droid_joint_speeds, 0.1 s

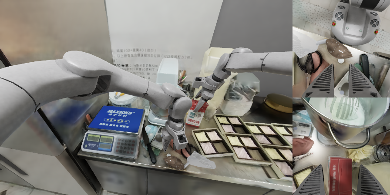R joints 47 -53 -110 -80 32 -36 49, 673 -312 183, 30 11 -95, 91 -33 25, 108. L joints -41 2 117 -84 -4 2 -64, 417 -104 74, 0 0 -100, -19 98 0, 46. Base. Camera 55 24 685, 81 0 -59, 0 -100 0

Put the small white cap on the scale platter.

[0.00, 0.00, -0.03, -0.03, 0.00, -0.01, -0.02, 0.09, 0.00, -0.01, 0.01, 0.02, 0.00, 0.00, 0.02, 0.62, 0.000, 0.000, 0.00]
